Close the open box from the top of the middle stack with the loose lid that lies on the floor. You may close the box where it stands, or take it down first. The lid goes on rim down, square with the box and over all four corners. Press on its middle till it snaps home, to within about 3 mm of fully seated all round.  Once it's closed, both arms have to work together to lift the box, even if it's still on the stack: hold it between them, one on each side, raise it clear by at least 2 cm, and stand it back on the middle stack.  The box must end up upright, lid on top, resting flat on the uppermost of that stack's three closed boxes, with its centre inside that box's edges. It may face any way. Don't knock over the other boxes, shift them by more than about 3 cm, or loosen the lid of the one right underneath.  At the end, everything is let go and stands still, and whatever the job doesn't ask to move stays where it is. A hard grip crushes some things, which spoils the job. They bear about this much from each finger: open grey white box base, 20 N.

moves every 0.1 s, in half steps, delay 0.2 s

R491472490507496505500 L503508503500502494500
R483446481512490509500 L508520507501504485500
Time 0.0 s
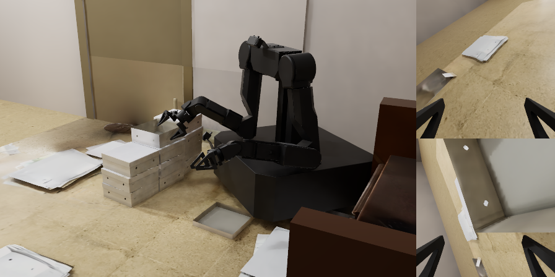C520 R444661725425562475558579522099e544659744 L485657612412533466477535591099e603655634

R471418470515486516500 L510524508501506481500
R477434481509492516500e447494534 L507516505500504487500
R483440477508490514492e447490534 L505512504500504489494
R483438483515488512492 L505518508499506485494
R472416471515486516500 L505516508500508483500
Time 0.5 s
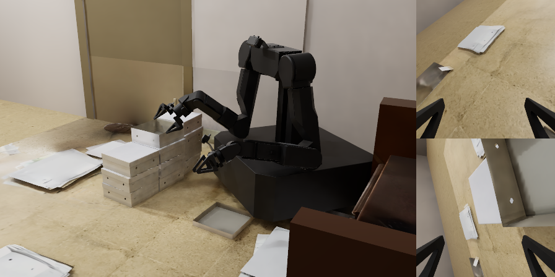C520 R441651722423560476552579532097e534658749 L486662613416543467483536592098e604655632

R480434478510492514500 L502508505500506489500
R486442476511488517500 L503510503498506489500
R489440477515486516500 L507520509499508480500
R486438480513486516500 L504516506500506483500
R487436483513486524492e472488507 L504518506500506483492
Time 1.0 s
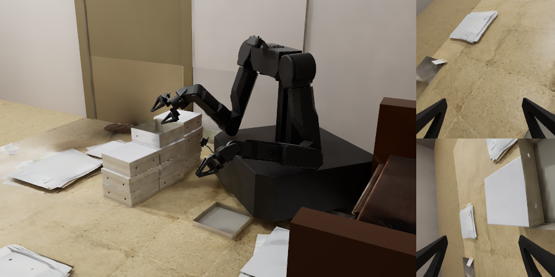C520 R436638717420556476541579546091e521654755 L489667614421554471492538592093e603654630

R497448478516484525492e492496505 L507528509502508477492
R507460470514480524492 L512534509501508473493
R506462477517478530500 L511536504500508472500
R511470493517482530494 L511534506500510472494
R518486492516482525500 L511538506500508470500
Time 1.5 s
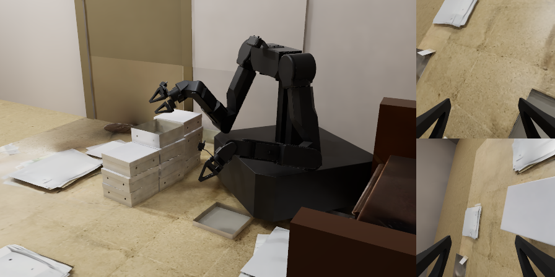C520 R433623712413541472517577561080e515651760 L491673617432569475504537593083e601653626

R522490487514480524493 L511536504500508472495
R521488489514480526500 L510536508500508472500
R522494491515480529494 L513538505500508470494
R524496492515480529500 L512538507502508471500
R529504491514480526494 L514538503500508472494
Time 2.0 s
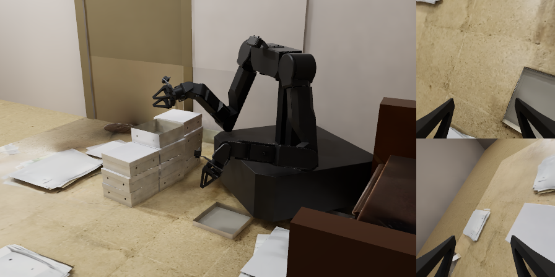C520 R435617710410521462486568572069e518652770 L494681619450584480519534592074e596652622

R530502488514480526500 L514538503500508470500
R533508485514482526493 L514538503500508470495
R537510481511480528500 L511536504500508472500
R542522479512480526500 L515538506500508470494
R542532479514482524500 L514538509502508471500
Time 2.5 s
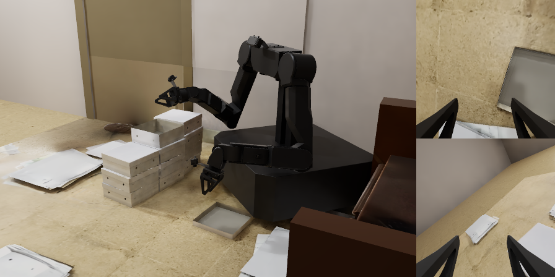C520 R441614707414500448455550574059e524650783 L498690621471594483533527590064e590651620

R549544471513482524500 L511538510502508471494
R557550468510482525500 L512538513502508471500e463490484
R560560464510484521500 L509536516503506474495e465490485
R557562466508486518500 L511532510500508477500
R552554470505488515500 L512526502501506481500
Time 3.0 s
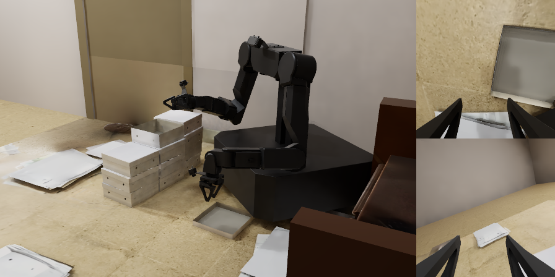C520 R454616701427480435432528567058e529648793 L501698623494599485544516588055e583649617

R552556470506488513500 L510526508501506479500
R554554469505488515500 L509526510501506479500e450454439
R552552470506488513500 L513522483490510479500
R532542482505492504500 L515516482495502485500
R524536486503494503500 L510516495498502489492
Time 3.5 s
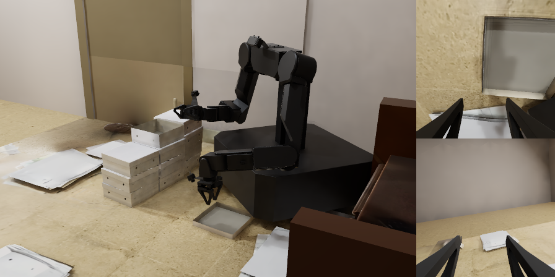C520 R467624693440467427421512560058e533648795 L503704627509599486551507586052e574644611

R527530484504494508500 L510512497500504489492
R530536483505494504500 L508512490498502489500
R526532486503494503500 L509510488497502490500e478478479
R521528489504496501500 L508508490497502490500
R519526490504496501500 L509506488496502492500
